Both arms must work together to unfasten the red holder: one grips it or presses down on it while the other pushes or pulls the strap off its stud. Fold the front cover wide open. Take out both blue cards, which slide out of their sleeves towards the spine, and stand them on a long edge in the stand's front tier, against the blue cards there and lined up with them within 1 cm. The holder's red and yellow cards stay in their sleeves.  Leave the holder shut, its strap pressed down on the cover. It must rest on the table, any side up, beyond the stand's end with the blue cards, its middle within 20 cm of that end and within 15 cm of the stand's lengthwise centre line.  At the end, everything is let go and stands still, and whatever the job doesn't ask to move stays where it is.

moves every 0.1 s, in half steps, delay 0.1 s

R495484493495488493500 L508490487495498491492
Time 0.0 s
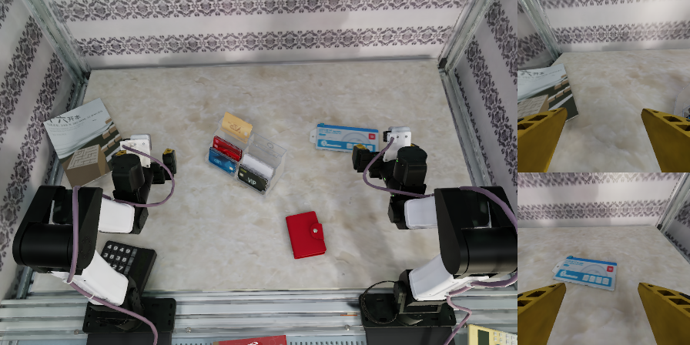C561 R568712388493538592600505506093 L421713388494539592600505505093

R488468488488478484500 L516480472490498482492
R468440467480456471491 L536464446483496465478
R452416455475438460491 L555452427476494452482
R435436428466426453488 L567470410466494443473
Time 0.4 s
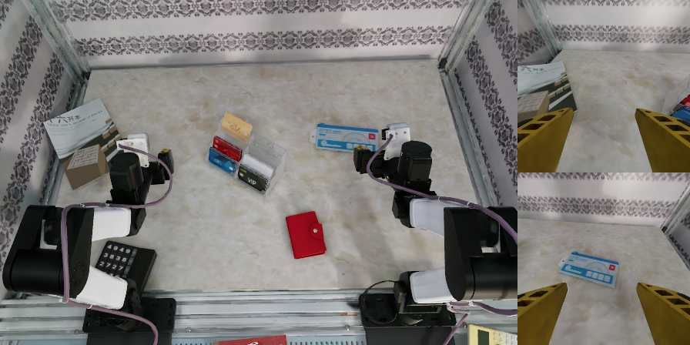C561 R566705386487543589599498516087 L423708384496542591600497506073

R427478401453422447493 L568492402454492439482
R420524378443420444490 L568504400450490439474
R414538367441416443493 L572500401450490437482
R416536365445416444490 L575498397452490437473
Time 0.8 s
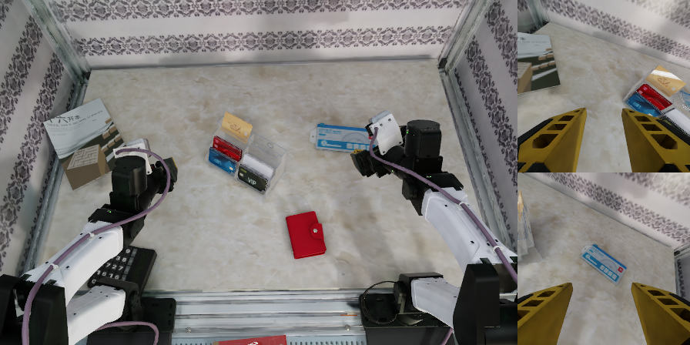C561 R558695379473557578588481544076 L432703373506552585596474509043

R423530368451418445494 L577496400455490435482
R431534371455420445491 L579496400457488435475
R440542377455422443494 L578496402457488435484
R450554382454424441500 L580492404457486435500
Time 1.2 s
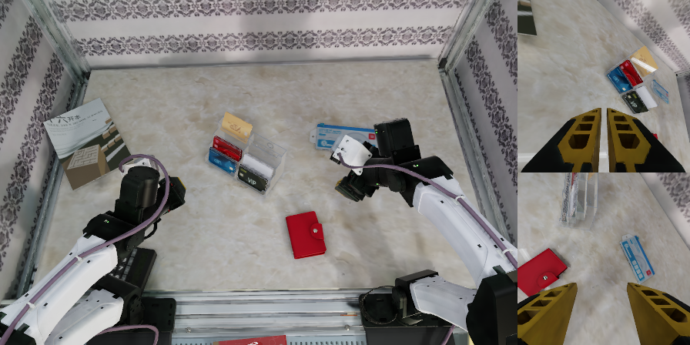C561 R541700360464582545550477584062 L446704356524565572583448520002

R457554387456426439500 L579488408458484436500
R464556398460428442500 L579488412460484436500
R469556405464432442500 L574488417462484436500
R486544429472446454500 L556492435469484449500
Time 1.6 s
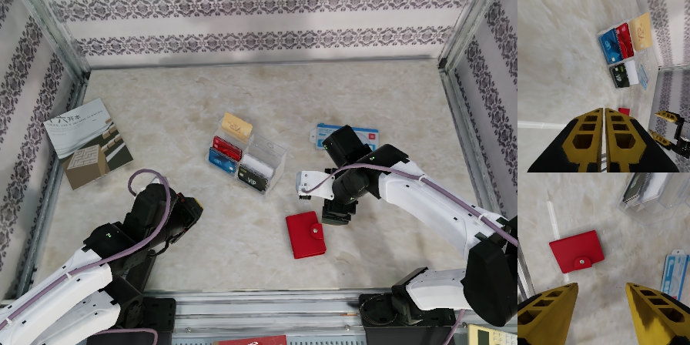C561 R530709345476596514508488599061 L460703342542568561564431534000

R497532447479460463500 L537502451473486462500
R510510469487476476500 L518508472481488477500
R513500480492486485500 L506504487488490486500
R515494482493490489500 L501500494495494491500
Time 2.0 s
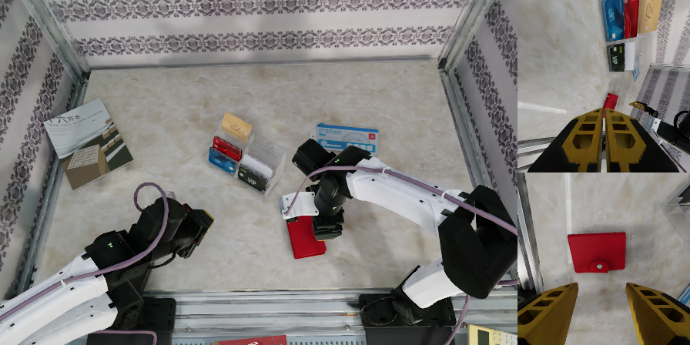C561 R526715339489599502488497599061 L466704335551566555549425545000

R514492484493494489500 L501496496499496494500
R514492484493494491500 L501496496
R512492484493494491500 L501496496
R512496486495496491500
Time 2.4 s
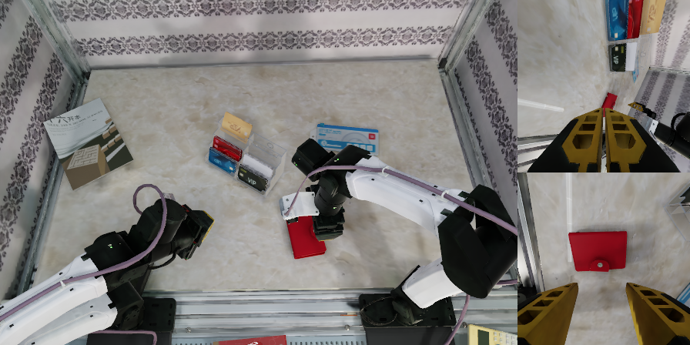C561 R527715339490600501486497599061 L466704334552566555546425547000

R510498487495496493500
R507500491497498495500
R505500497
hold
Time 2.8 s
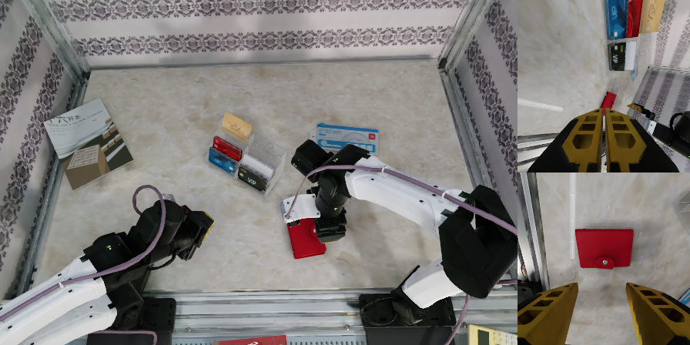C561 R528714337493600499484500599061 L466703334552566555545424547000

hold
hold
hold
R499524504
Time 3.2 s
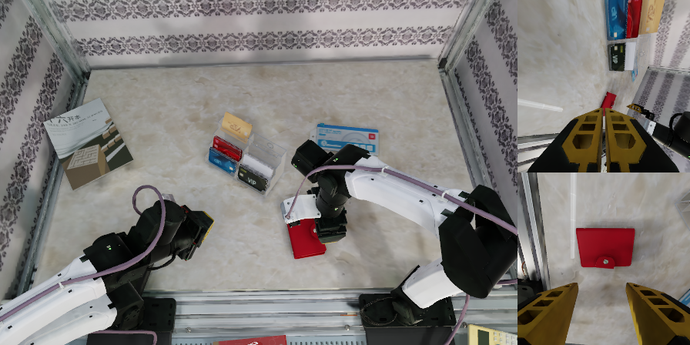C561 R528714336493600498484501599061 L466703334552565555545424547000

R499546508
R499546508
R499552510502498502495
R498546514503498505495
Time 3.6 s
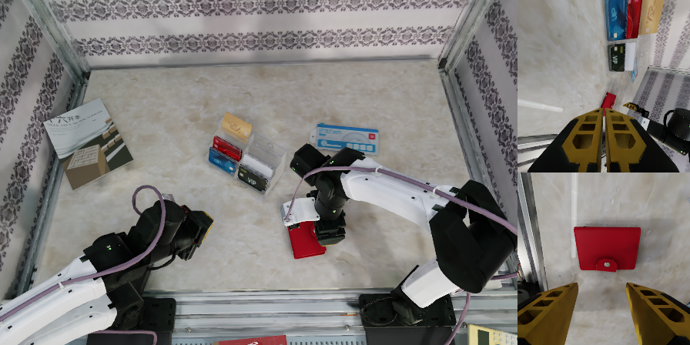C561 R528718336495600497484502599061 L466703334552565555545424547000

R498548514503498505500
R498542512
R498536512
R498530512505502505500
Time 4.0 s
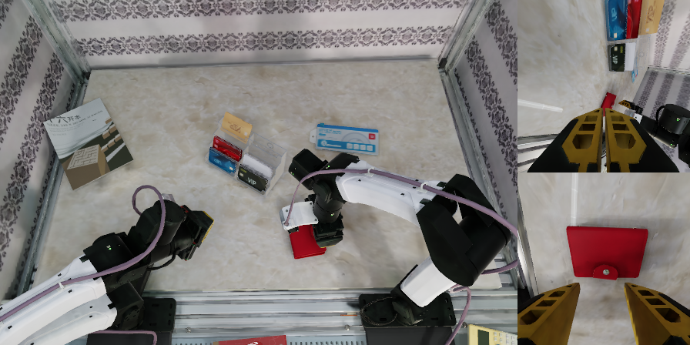C561 R528724337495600497481502598056 L466703334552565555545424547000

R501530508
R503532506
R503526506
R503526506
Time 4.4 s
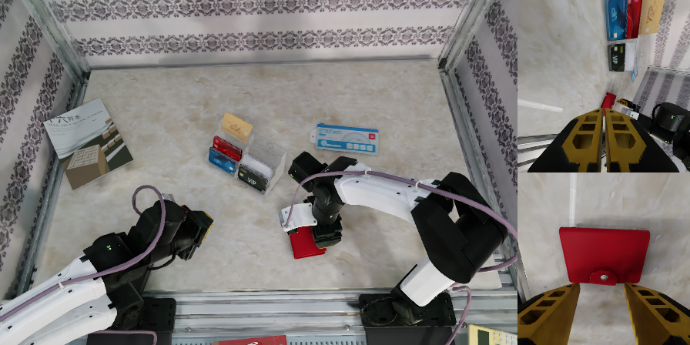C561 R527727337494600497481501598056 L466703334552565555545424547000

R503526506
R505522505
R506518503
R505514505
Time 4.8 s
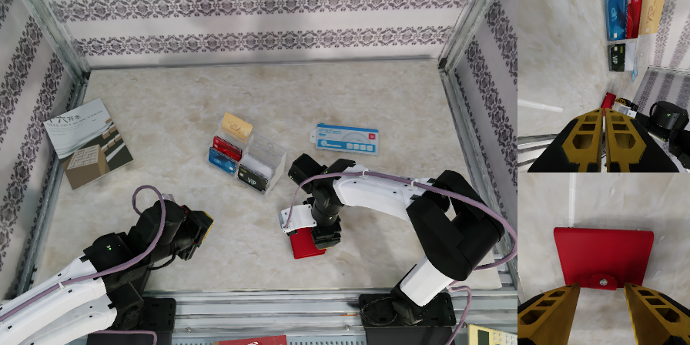C561 R527729338494600498481501598056 L466703334552565555545424547000

R506512503
R506512503
R508512501
R506510503
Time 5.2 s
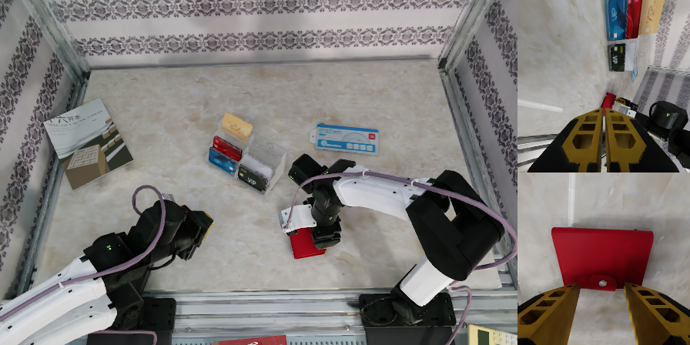C561 R528729338494600498481501598056 L466703334552565555545424547000

R502506502
R502504502
R502504500
R502504500
R502504500
R502504500
R502504500
R502504500
R502504500
R502504500
R502504500500502500495
R502504500500502500495
R502504498500500500490
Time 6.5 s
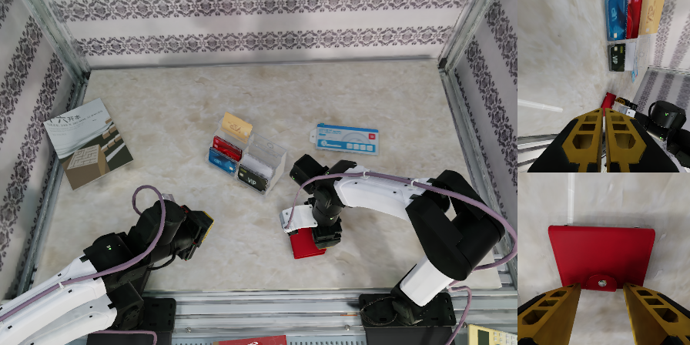C561 R528730338493600499482500598053 L466703334552565555545424547000

R502504498500500500490
R503504496498500500490
R503504496498500498490
R503504496498500498490
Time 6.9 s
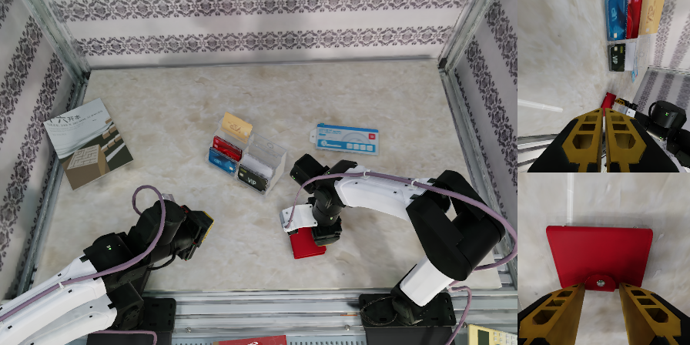C561 R528730338493600499482500598042 L466703334552565555545424547000

R503504496498500498490
R503504496498500498490
R503504496498500498495
R502504498498500500495
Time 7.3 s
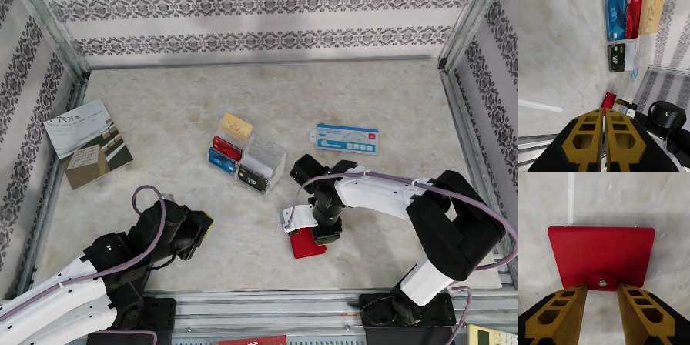C561 R528730338493600499482500598038 L466703334552565555545424547000

R502504498498500500495
R502504498498500500505
R502504498
R502504498
R502504498
R502504498
R502504498
R502504498
R502504498
R502504498
R502504498
R502504498
R502504498
R502498498 L505502495500502500500
R502494498 L510504487
R499494496500504498500 L517510476500504500500
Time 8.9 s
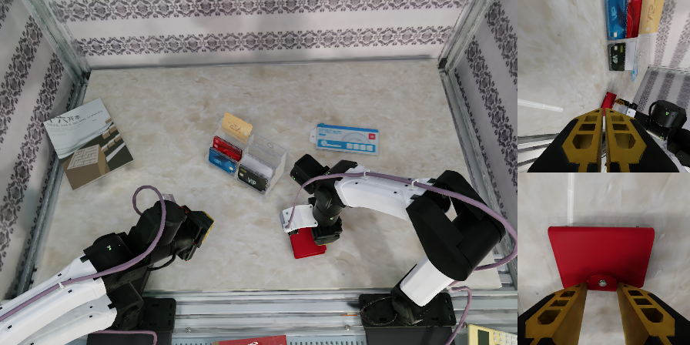C561 R528730338493600499482500598038 L467704334552566555546424547000

R495494495500508500500 L522514471498502500500
R488494486500520500500 L524516471498500498500
R480494481500532500500 L526516475501496496500
R470494472500544500500 L527516480501494496500
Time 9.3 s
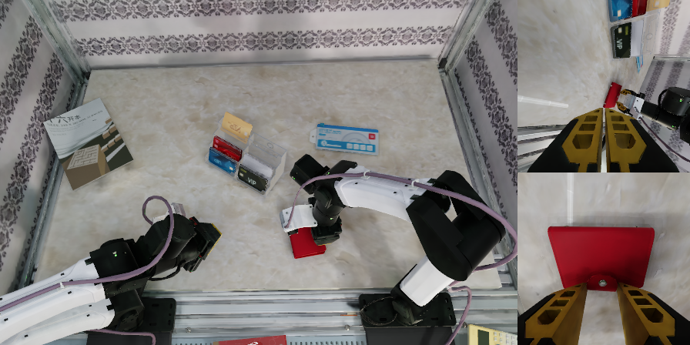C561 R528730338493600499483500599038 L470706328555567550551425543000

R459494462498554502500 L532514484501494494500
R450494455495560505500 L538512489501494492500
R443494448493562509500 L542512492503494490500
R437494445492562513500 L545512494504494488500
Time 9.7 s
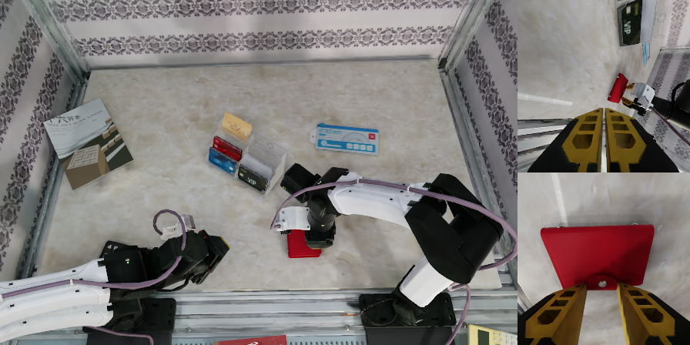C561 R526730335499600504505496600038 L475711321556568547555427541000

R439494447492564513500 L547512496504494488500
R500500500500500500500 L500500500500500500500
R500500500500500500500 L500500500
R502500502498490500500 L496496501
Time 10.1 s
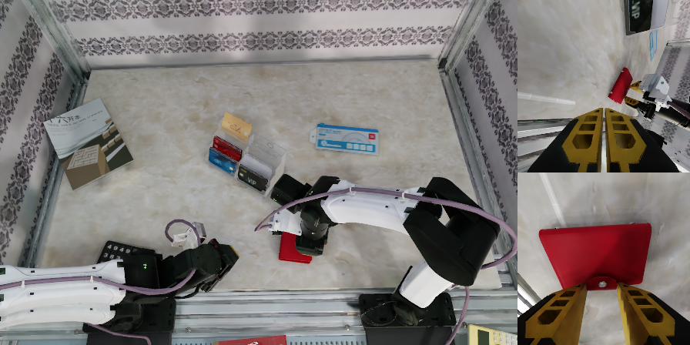C561 R523730332500600506521494598037 L479715318555570546558429540000

L500506500
L500506502
L500506502
L499506504
L499506504
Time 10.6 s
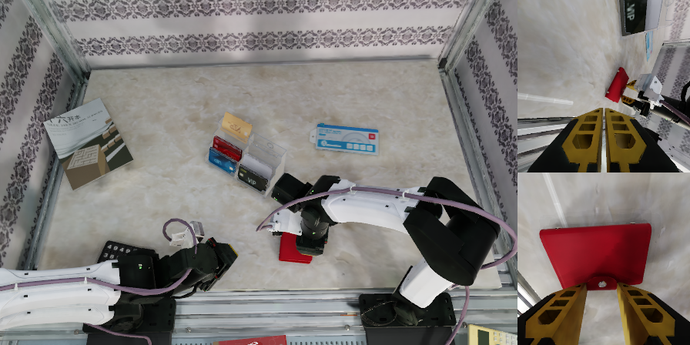C561 R522730332499600505518495598037 L479713319557568546556427539000

L500504502
hold
hold
hold
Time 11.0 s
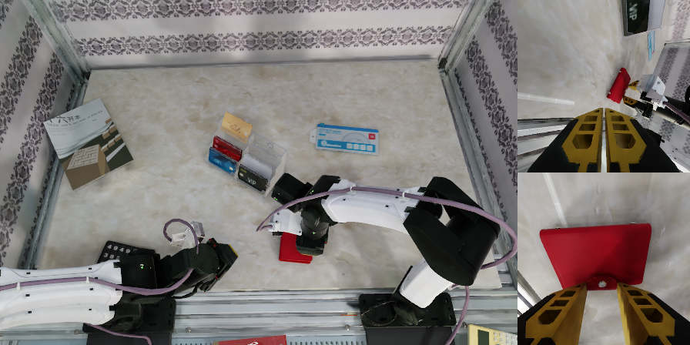C561 R522730332499600505518495598037 L478714319556569546557428539000

R498496500497498495500
R496490499491498489500
R494486501488498484500
R494480499487500480500
R494482499492500487500
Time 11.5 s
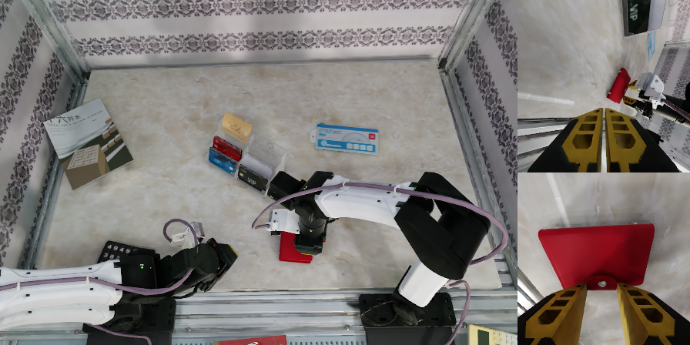C561 R522730332504600501517499599037 L478714319556569546556428540000

R494484499497500494500
R496486499
R496486501
R496486499
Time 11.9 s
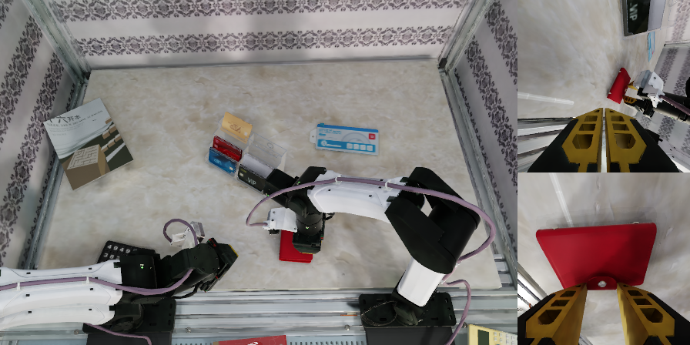C561 R522729333508600498517501599037 L479714319556569546556428540000

R496486499
R496486501
R496486499
R498490498
R501494496
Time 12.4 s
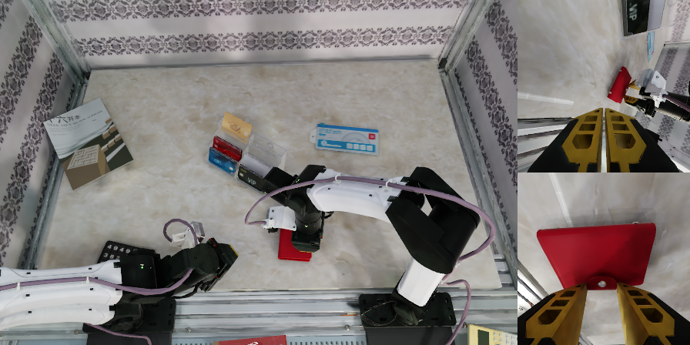C561 R522728333508600498517500599037 L479714319556569546556427540000

R501496496
hold
hold
R497498504
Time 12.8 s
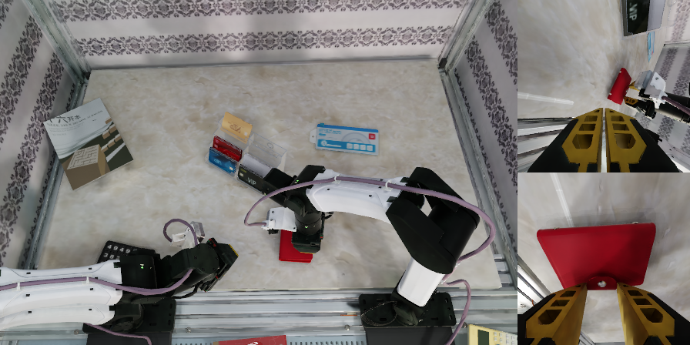C561 R522728332509600498516501599037 L479714319556569546556427540000

hold
hold
R496498499500504502500
R492496497500508502500
R485494490500518500500
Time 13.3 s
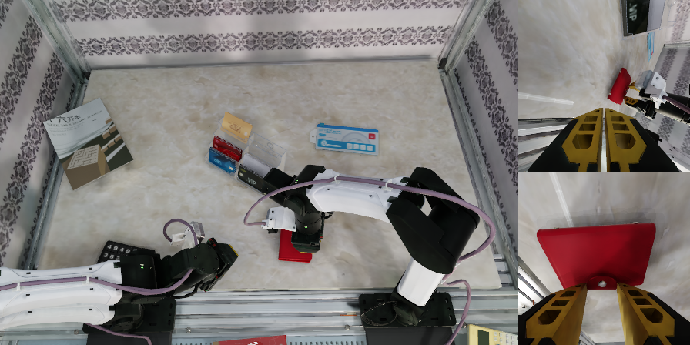C561 R522728333509600498517500598037 L479714319556569546556427540000

R480494483500526500500
R477496477498534500500
R480502473496538499500
R480504473496542499500
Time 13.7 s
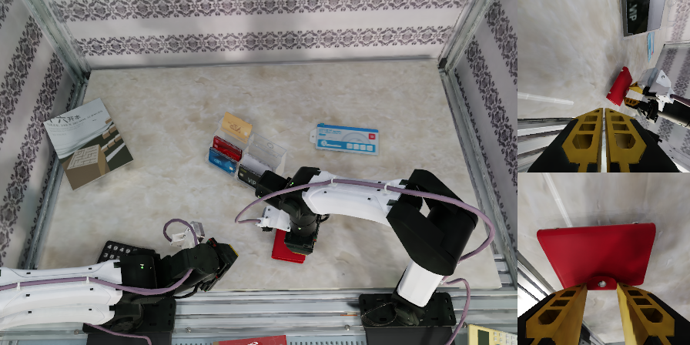C561 R518726331508600499528498596037 L479714319556569546556427540000

R478506471494544499500
R476508470494544499500
R474508468494544499500
R474510468494544501500 L506502499
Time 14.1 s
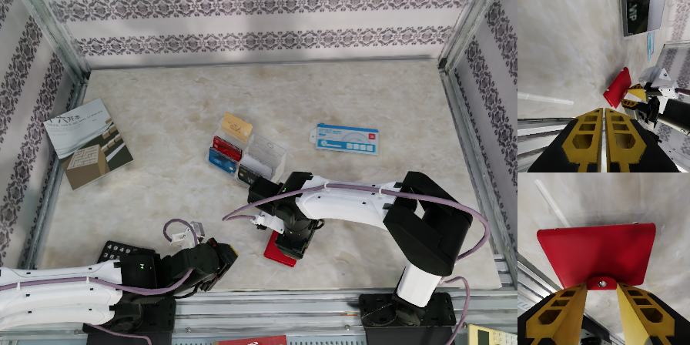C561 R516726328508600499544497590037 L479714319556569546556427540000

R474510466494546501500 L510504497
R474510468492546501500 L522510499500502498500
R470512470494546501500 L533510496501502494500
R475514474494538501500 L541510496501502490500
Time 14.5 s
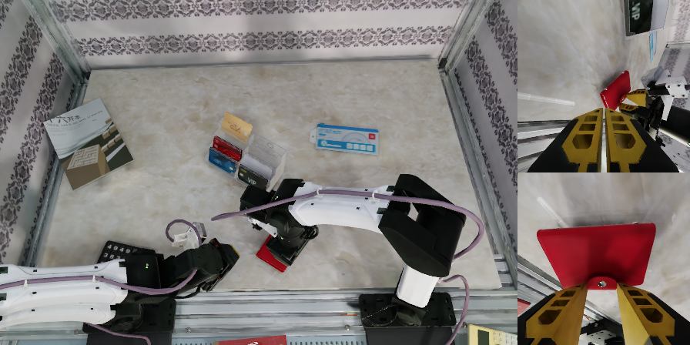C561 R512726324508600498561497579037 L479716319555570546557428540000

R481516477494532501500 L543508496502502488500
R486516486497522504500 L542506500502502486500
R489516492499514508500 L540500504502502486500
R491516495501508508500 L536500501502502486500
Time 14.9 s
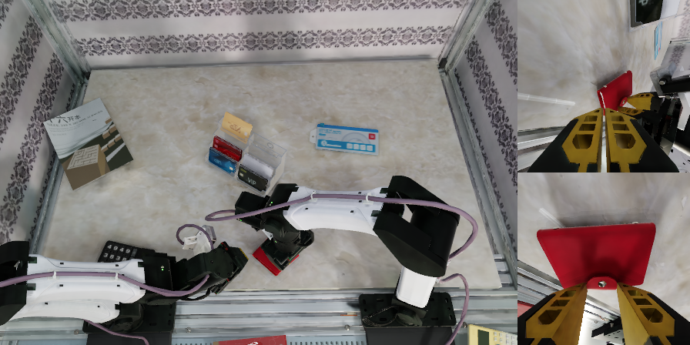C561 R509727321508600496573497568037 L484721319555570546558428540000

R493516495501504508500 L528494500500502488500
R495516493503502508500 L524496499499502490500
R495514495503502510500 L522498499499502492500
R495512495504500513500 L522504499499502494500
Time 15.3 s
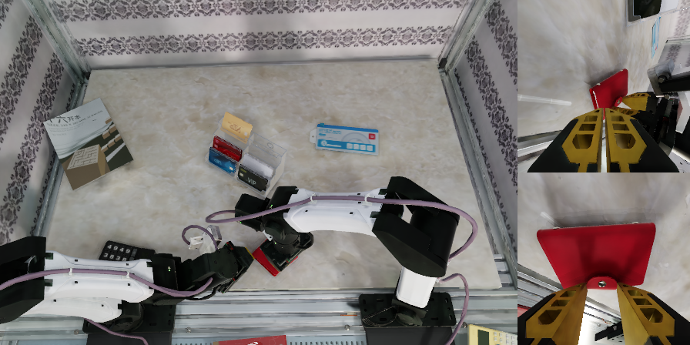C561 R509728321507600497575497566037 L487721319558567546555426539000

R492508499506500513500 L522506499499502494500
R490504501506500513500 L518502499499502492500
R488500502504500513500 L514498498499502492500
R492500503505500511500 L510496497499502494500
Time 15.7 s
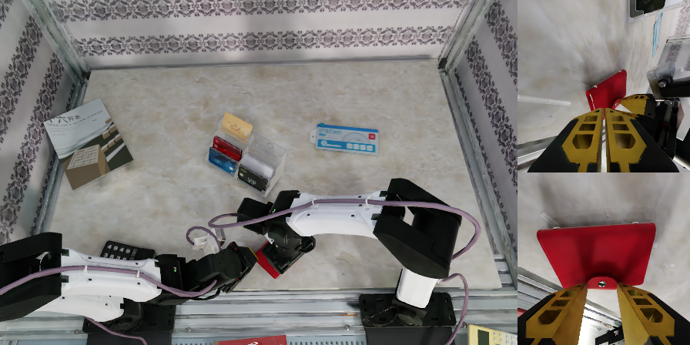C561 R509730320505600497575498566037 L489723320558567546555426539000

R494500501503500508500 L508496497
R496500501503500508500 L506498497
R494500501503500506500 L506498497
R494500501 L505498497
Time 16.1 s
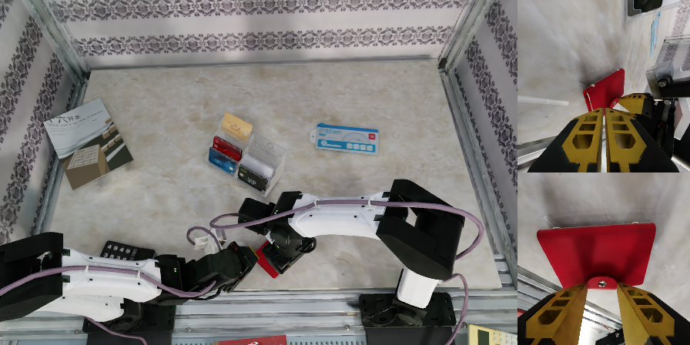C561 R509730320503600499575499566037 L490722320560565547553424538000

R496500501 L505500497
L505498497
L505498497
L505498497
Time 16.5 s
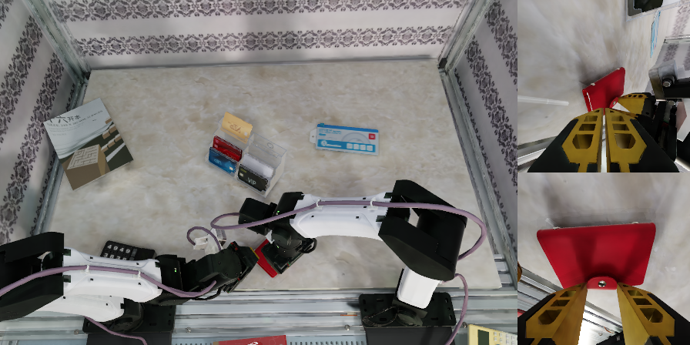C561 R508730321501600500575500566037 L490723320560565546553424538000

L505498497
L502498498
L502498498
hold
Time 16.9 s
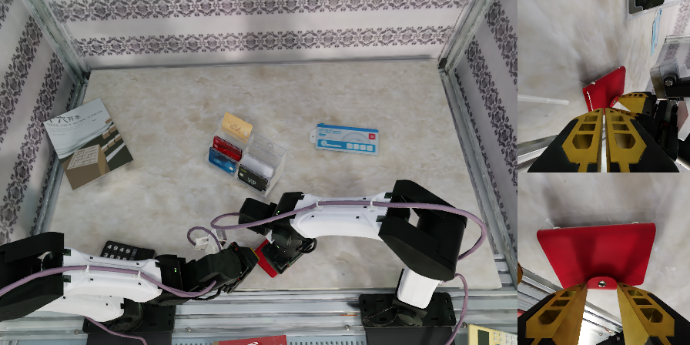C561 R508730321501600500575500566037 L490723320560566546553425539000

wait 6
R500502498498500498500 L511506512500504500500
L519516523500506500500
R500504500495500495500 L519526523500506500500
R500504500495500495500 L520524519503506496500
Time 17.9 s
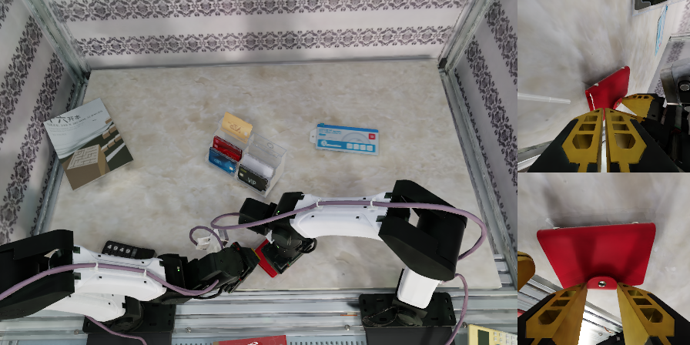C561 R508730321501600500575500566037 L490726320559568544555427540000

R500504500495500495500 L521512509505506493500
R500504498495500495500 L515510506505504493500
R500504500495500495500 L505514507505504495500
R500504500495500495500 L497520504
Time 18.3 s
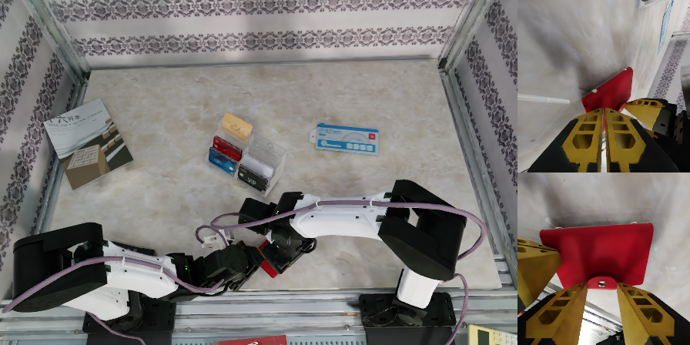C561 R509730321502600499575499566037 L493729322561566543554425539000

R498500500507500509500 L494518503
R496498499517500523500 L494518503
R496494499528500534500 L492518503501502506500
R494490499535498541500 L488520502501502508500
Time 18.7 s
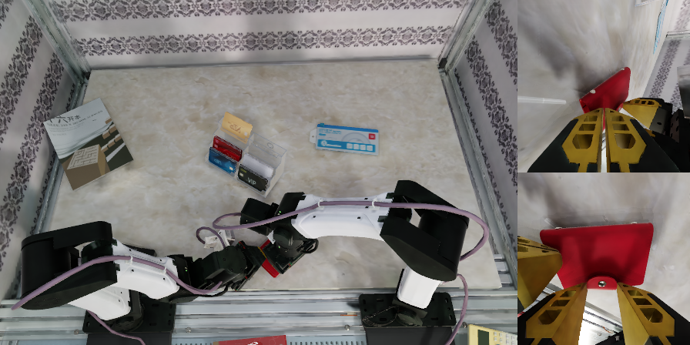C561 R509730321501600500575499566037 L494729322564563544551422537000

R490490501539500542500 L486520502501500510500
R488488502538502544500 L484520502501500510500
R485488504538502544500 L482520501501500510500
R485488506540502546500 L482520501499500510500
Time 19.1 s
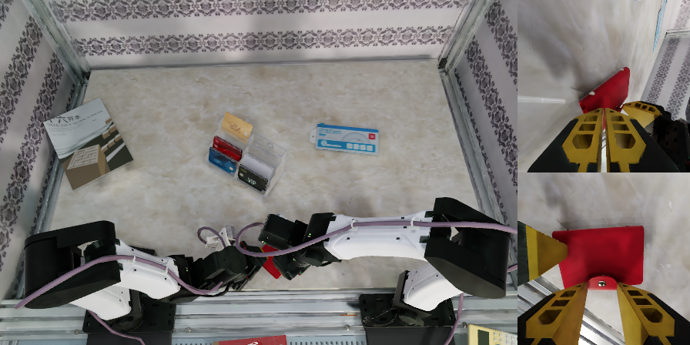C561 R511729320482597519574501567037 L495729322565562543551422537000

R485486506540500546500 L482520501499498510500
R485486504540500546500 L482520501499498510500
R485486504538500548500 L482520501499498510500
R485486504538500548500 L482520501499498510500
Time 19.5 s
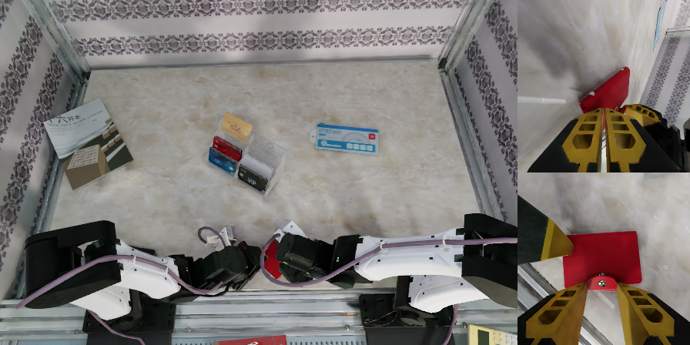C561 R511729320465587536574502567037 L495729322565562543551422536000

R485486504540500548500 L482520501499498510500
R485486504540500548500 L482520501499498510500
R485486506529500538500 L482520501499498510500
R483484508518500529500 L482520501499498510500
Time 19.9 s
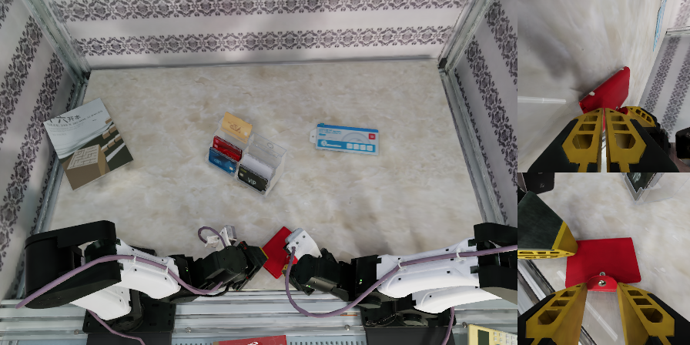C561 R511729319450571550573504568037 L495729322565562543551422536000

R481482507509500519523 L482520501499498510500
R481484505508500517523 L482520501499498510500
R481484503506498517515 L482520501499498510500
R487484504506500515500 L482520499497498510500
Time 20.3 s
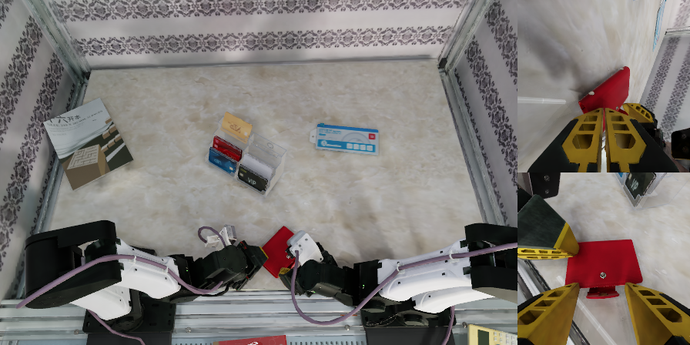C561 R511729320448567552573504568058 L495728322565562543551422536000

R488484502506500515500 L482520499497498510500
R488484502504500515500 L482520499499498510500
R488484502504500515500 L482518499499498510500
R487484504504500513500 L482518499497498510500
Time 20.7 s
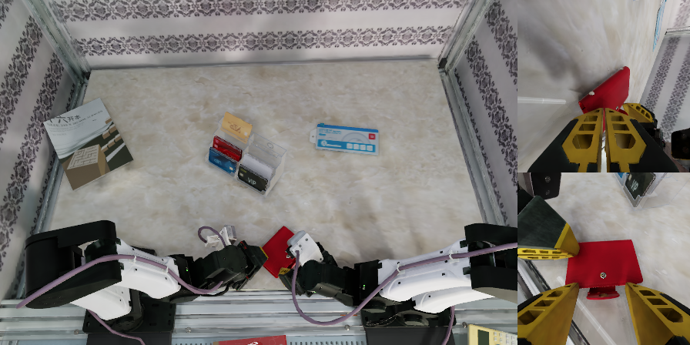C561 R511729320447567552573504568059 L495729322565562543551422536000

R488484502505500511500 L482520499497498510500
R488484502505500511500 L482520499499498510500
R488484502505500511500 L482518499499498510500
R488484502503500510500 L482518499499498510500
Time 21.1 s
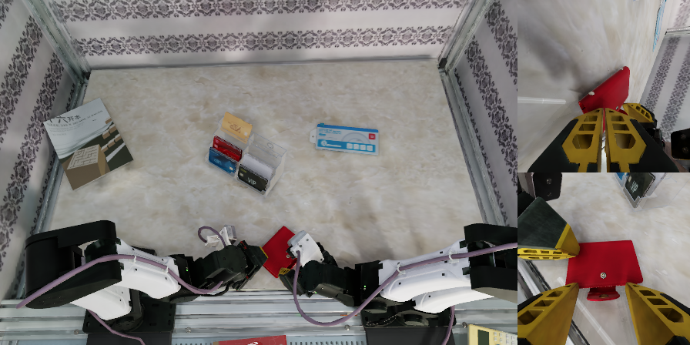C561 R511729320446566553573505568060 L495729322565562543551422536000

R490486503503500508500 L482518499497498510500
R492490503503500506500 L482518499497498510500
R498496502 L484518500499498508500
R506502501 L484516500499498508500
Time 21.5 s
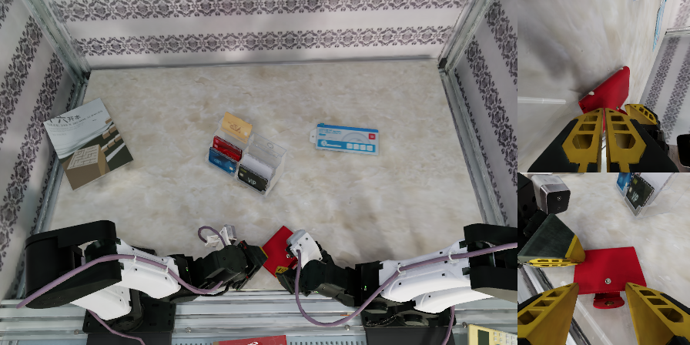C561 R508727320442562553572508569060 L495728322565562543551422536000

R510508501 L484516500499498508500
R510508501501500494500 L484516500499498508500
R510508501 L484516500499498508500
R508506501 L484516500499498508500
R508506501 L484516500499498508500
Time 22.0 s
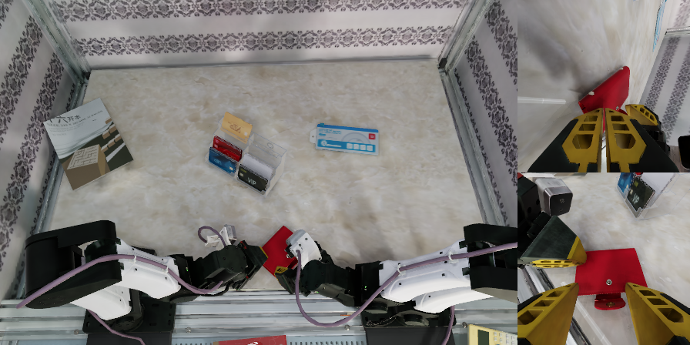C561 R508726320442561553572508569060 L495729322565562543551422536000

R508506501 L484516500499498508500
R506506501 L484516500499498508500
R506504501 L484516500499498508500
L484516500499498508500
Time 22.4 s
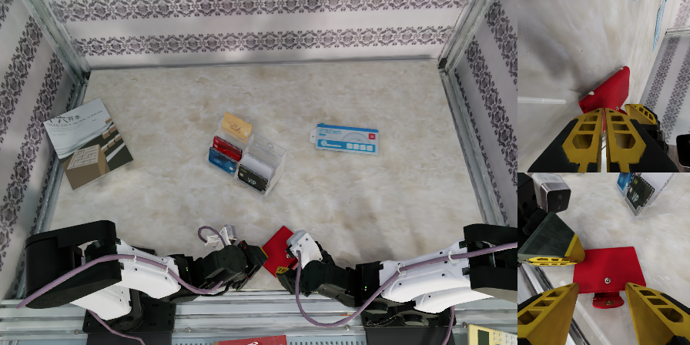C561 R509727320443562553572507569060 L495729322565562543551422536000

L484516500499498508500
L484516500499498508500
L484516500499498508500
R500492502 L484508500499498508500
